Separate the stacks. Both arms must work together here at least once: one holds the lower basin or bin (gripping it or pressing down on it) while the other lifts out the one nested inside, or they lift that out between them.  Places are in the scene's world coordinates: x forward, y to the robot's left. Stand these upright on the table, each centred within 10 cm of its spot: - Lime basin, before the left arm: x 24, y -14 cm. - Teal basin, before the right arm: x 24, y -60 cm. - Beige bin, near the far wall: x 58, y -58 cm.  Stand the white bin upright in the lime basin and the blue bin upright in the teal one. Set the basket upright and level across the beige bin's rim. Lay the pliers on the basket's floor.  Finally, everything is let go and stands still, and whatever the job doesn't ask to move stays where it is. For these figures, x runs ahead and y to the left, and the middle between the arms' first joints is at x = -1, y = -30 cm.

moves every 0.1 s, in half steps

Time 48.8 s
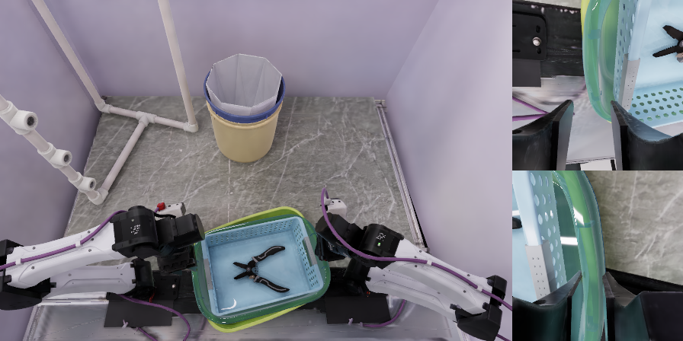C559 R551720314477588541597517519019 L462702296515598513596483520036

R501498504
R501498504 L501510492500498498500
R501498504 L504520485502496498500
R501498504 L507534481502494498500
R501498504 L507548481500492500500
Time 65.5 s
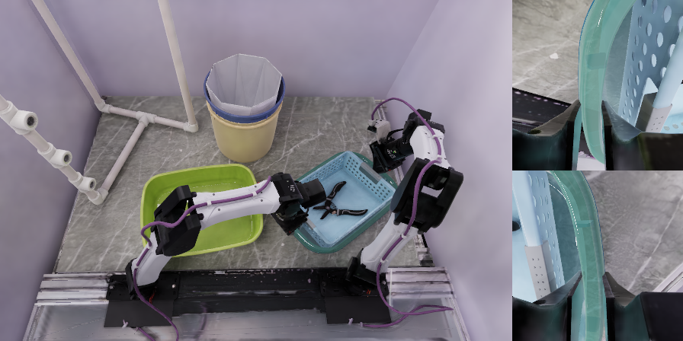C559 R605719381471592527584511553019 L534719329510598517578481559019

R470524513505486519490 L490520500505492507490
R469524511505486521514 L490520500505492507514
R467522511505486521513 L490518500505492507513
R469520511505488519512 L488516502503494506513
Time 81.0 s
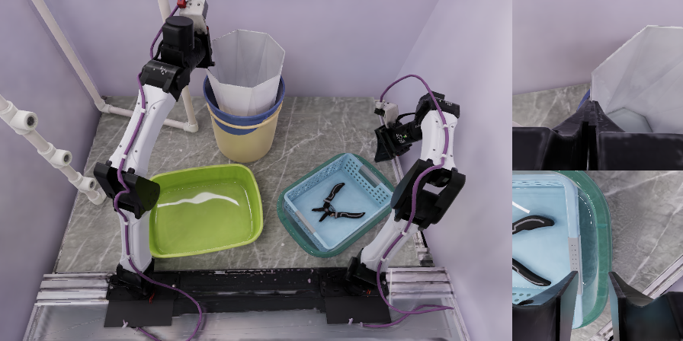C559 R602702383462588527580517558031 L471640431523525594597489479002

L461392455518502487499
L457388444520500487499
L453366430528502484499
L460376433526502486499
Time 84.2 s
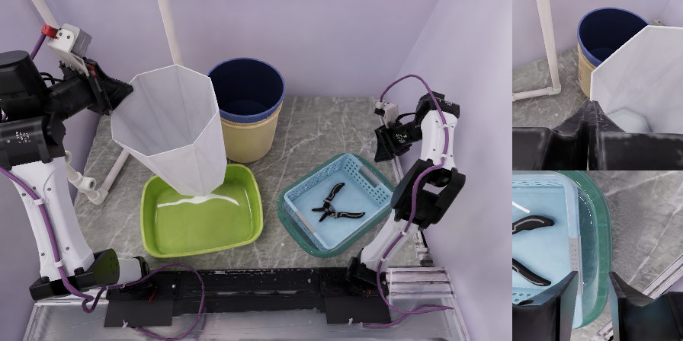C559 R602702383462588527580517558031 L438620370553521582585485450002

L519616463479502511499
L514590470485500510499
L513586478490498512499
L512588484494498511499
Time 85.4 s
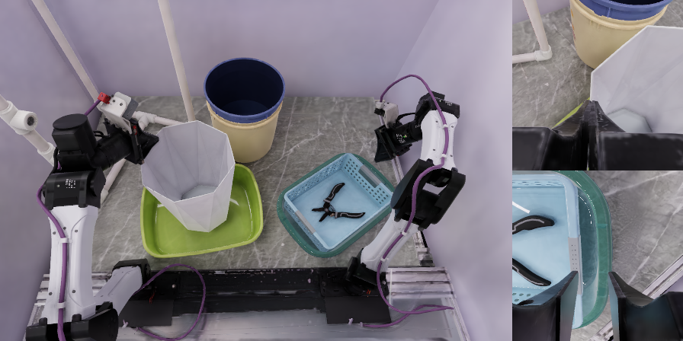C559 R602702383462588527580517558031 L444654363550531581586489451002

L498556498494500503499
L498548498494500503499
L497542496
L499544494
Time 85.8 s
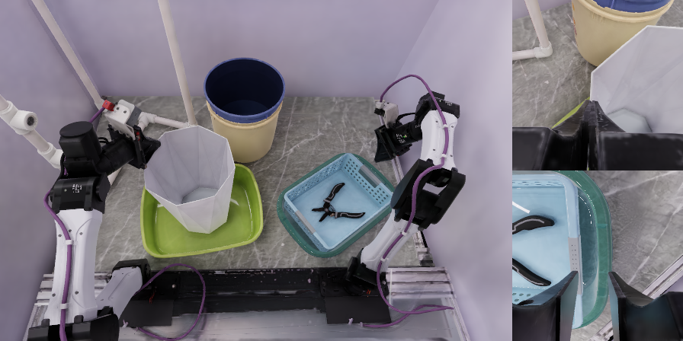C559 R602702383462588527580517558031 L444658363550530581587490451002

L499546494492502503499
L499542494492502503499
L499542494492502503499
L499542494492502503499
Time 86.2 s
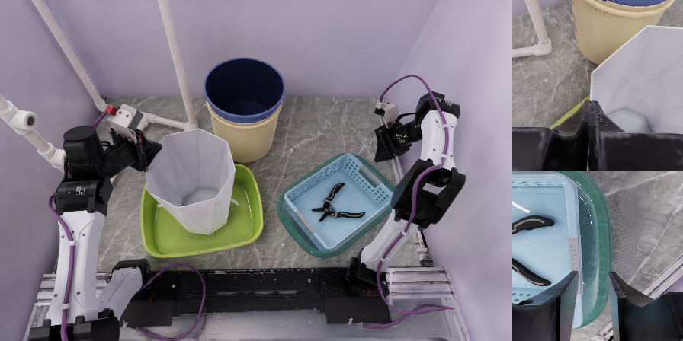C559 R602702383462588527580517558031 L444662363549531581587490451002

L499542492492502503499
L499536492494502503499
L499530492494502503499
L499526492492502503499
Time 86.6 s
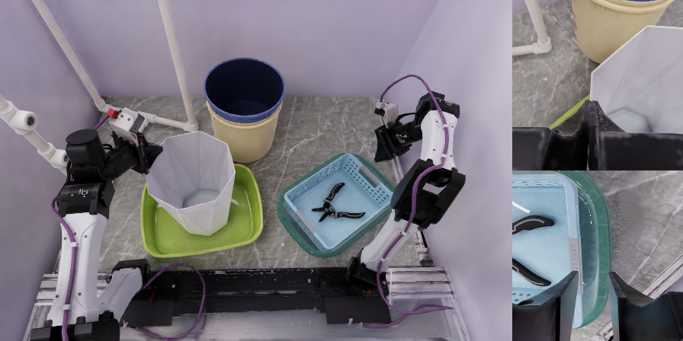C559 R602702383462588527580517558031 L444664363549530581587490451002

L499522492492502503499
L499524492492502503499
L499524492492502503499
L499524492492500501499
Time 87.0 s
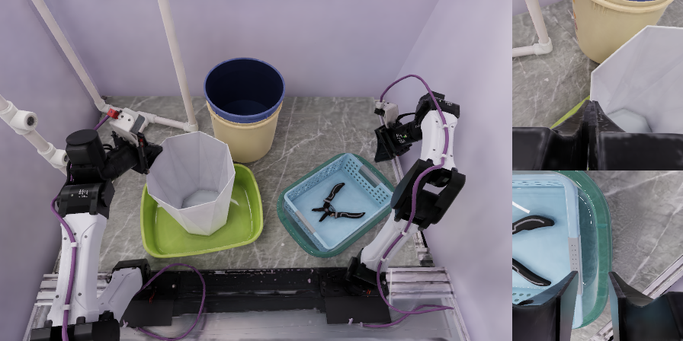C559 R602702383462588527580517558031 L444664363549530581587491451002

L501522492492500501499
L501518492492500499499
L501510494494500499499
L499506496
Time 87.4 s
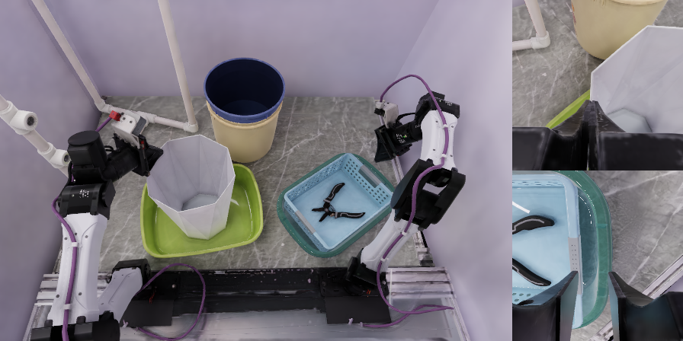C559 R602702383462588527580517558031 L444666363550533580586490451002

hold
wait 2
L500502498498500500529
L502502498498500500529
L500502500498500500525
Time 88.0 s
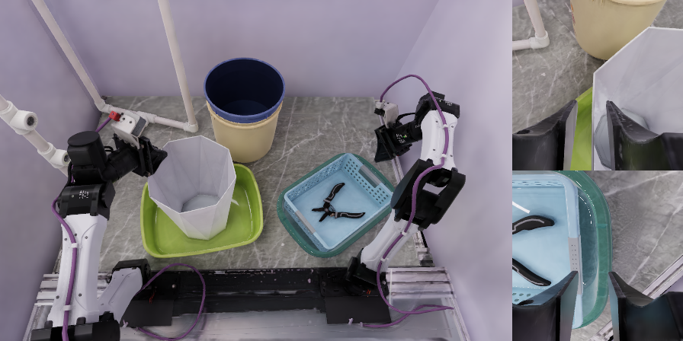C559 R602702383462588527580517558031 L444666362550532580586490451029

L498504500
L498504502
L498504502
L500504502
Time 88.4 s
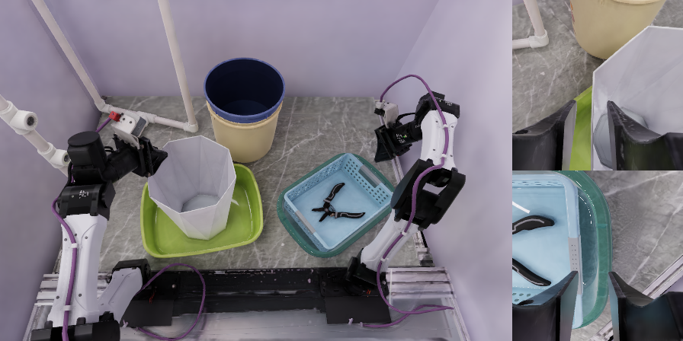C559 R602702383462588527580517558031 L444666362550533580586489451030

L498490502
L496476503
L495446505
L493422505
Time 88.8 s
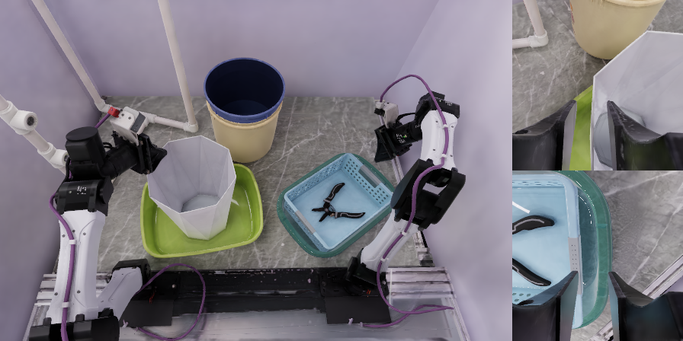C559 R602702383462588527580517558031 L444662363550534580586488451030

L497406519502496500510
L500404530500490500510
L512438553495480497508
L519474572491470495500
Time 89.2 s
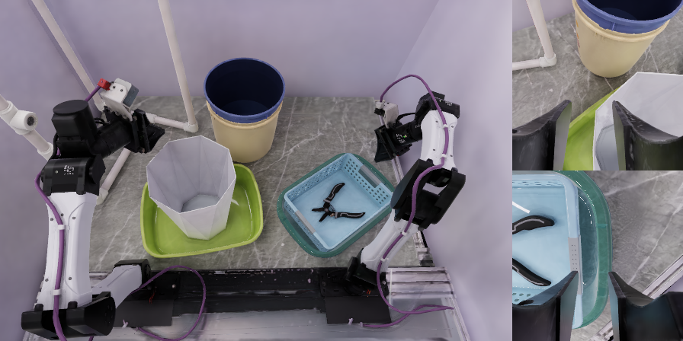C559 R602702383462588527580517558031 L445648368548532582587489453040

L520504582489462496500
L512502595493456495500
L507484604501452496500
L506470606508450497500
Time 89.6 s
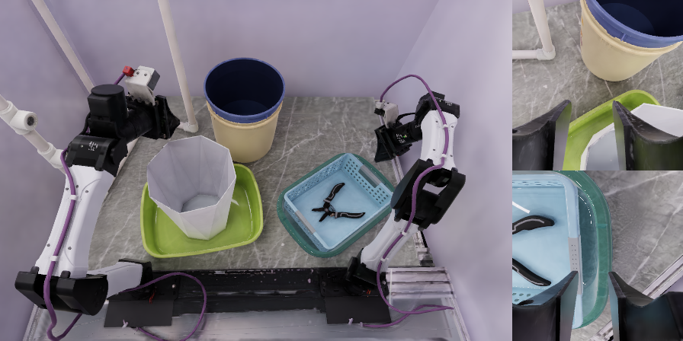C559 R602702383462588527580517558031 L451653380537541583593484466040

L500464579510460497500
L500466579510460497500
L500466581510460497500
L512466595510458497500
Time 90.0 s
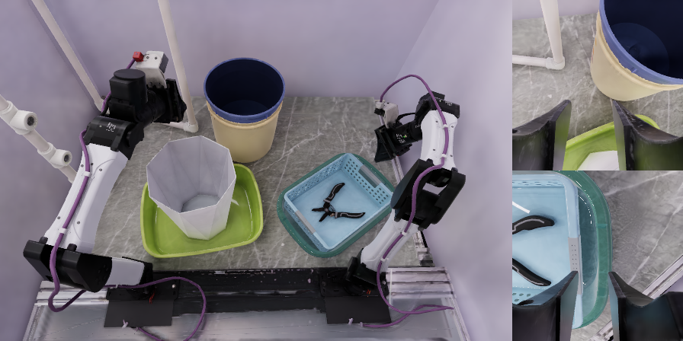C559 R602702383462588527580517558031 L454652391525542587597484480040

L519474602505458495500
L515478601503456495500
L513476597503454495500
L510484592502456498500
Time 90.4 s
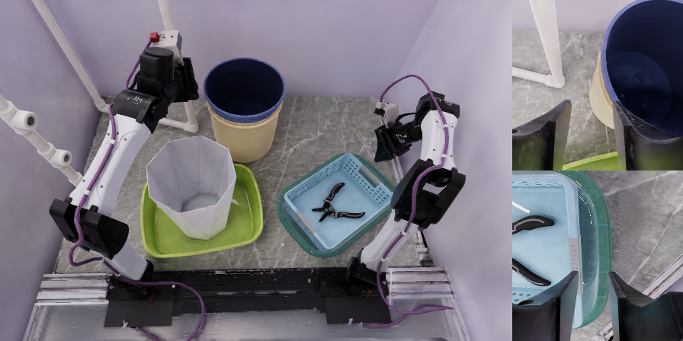C559 R602702383462588527580517558031 L459651407512542590598482496040

L508496584500460498500
L505506572498464500500
L500508553498470500500
L497512537500476500500
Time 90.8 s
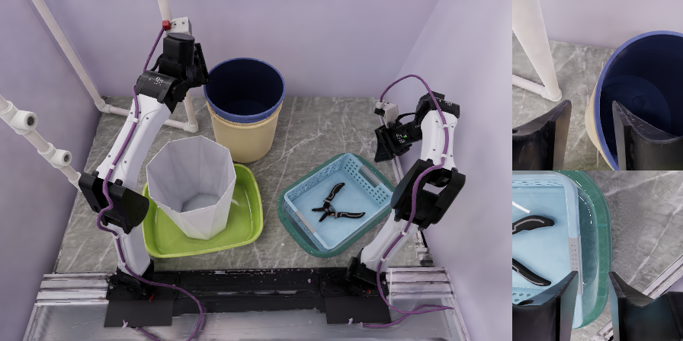C559 R602702383462588527580517558031 L462653419500544590598482509040

L496512527502484502500
L495510523502488502500
L498506525504490501500
L500504524506492501500
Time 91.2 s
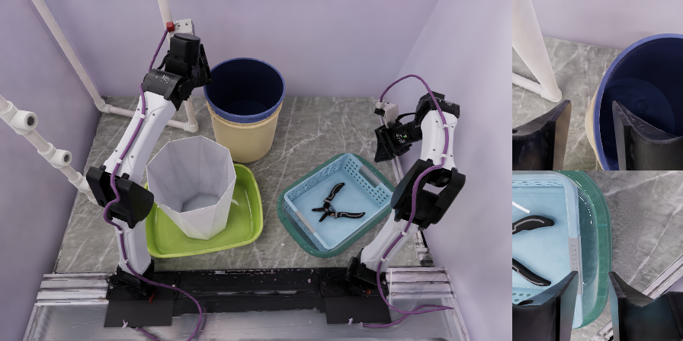C559 R602702383462588527580517558031 L463657422497546589598483512040

L499500520506492501500
L499494520508492499500
L500496524508492499500
L500496526510492499500
